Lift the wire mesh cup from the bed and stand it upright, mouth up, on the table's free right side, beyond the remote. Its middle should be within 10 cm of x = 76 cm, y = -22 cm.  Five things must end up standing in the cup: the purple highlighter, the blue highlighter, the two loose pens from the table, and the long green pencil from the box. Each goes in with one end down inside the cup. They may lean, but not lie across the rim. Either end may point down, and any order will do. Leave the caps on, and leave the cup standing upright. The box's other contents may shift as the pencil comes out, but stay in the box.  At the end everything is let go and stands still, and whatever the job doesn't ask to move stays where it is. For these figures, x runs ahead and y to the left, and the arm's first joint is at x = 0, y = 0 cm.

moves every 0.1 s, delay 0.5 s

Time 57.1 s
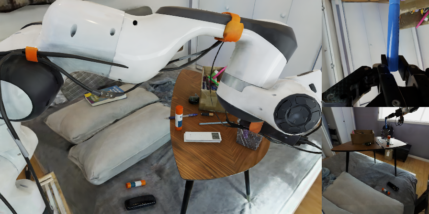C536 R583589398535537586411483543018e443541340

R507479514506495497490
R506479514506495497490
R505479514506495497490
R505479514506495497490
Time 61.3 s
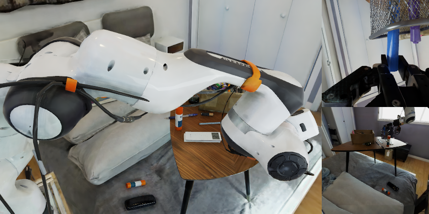C536 R585611399533529590409483539018e452549338

R508502501500501500515
R507503500500501500507
R507502500
R506502500
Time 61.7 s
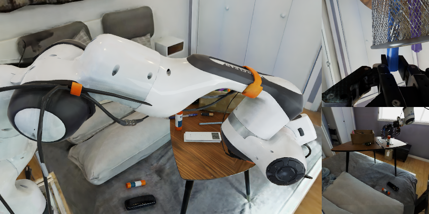C536 R585614399533529590409483538018e453550337

R505501500
R504500500
R502499500
hold
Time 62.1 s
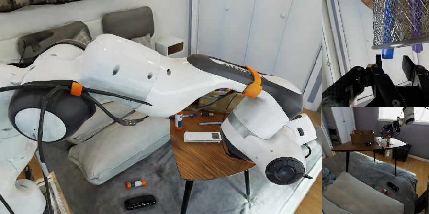C536 R586614399533529590409484539033e453550337

hold
R497496494
R495493489
R487485478498501503500
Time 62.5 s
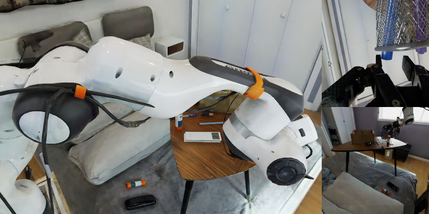C536 R587615399534529590409484539033e454551337

R478476469496502505500
R470476480491505510500
R462480493487507515500
R457488509484510519500
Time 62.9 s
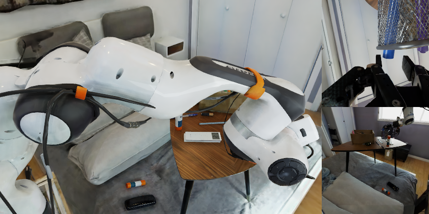C536 R588614398534528590410484540033e454551337

R456495518482512520500
R454499522481513521500
R453501521481514521500
R452502518482514521500
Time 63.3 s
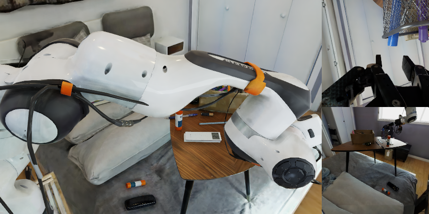C536 R587609391537532587412482544033e451548336

R452503517482515520500
R452504516483515520500
R452505517483515519500
R452507518483516519500
